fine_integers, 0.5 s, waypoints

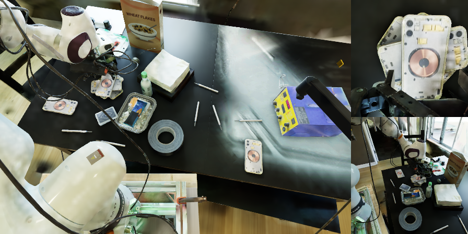R 560 127 73, 0 1 -100, 10 100 1, 89. Camera -10 -188 809, 44 -3 -90, 0 -100 4
55989,12698,7299,-1514,-31374,-118,8860

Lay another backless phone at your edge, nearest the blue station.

55770,12993,4146,-1745,-31326,39,8857
